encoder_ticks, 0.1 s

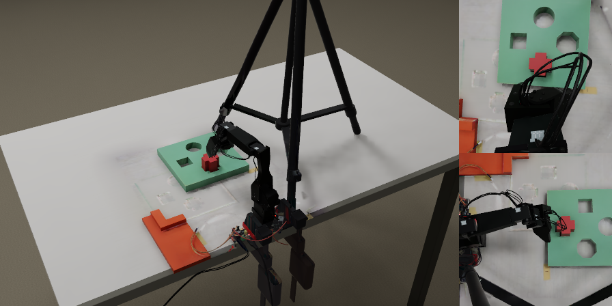R joints -12 6 -6 66 -190, 164 31 90, 43 10 -90, 7 -100 -8, 52. Camera -804 525 872, 71 -39 -59, -48 -88 0
1908,2112,1975,2798,-109,52

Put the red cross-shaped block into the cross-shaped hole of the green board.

done
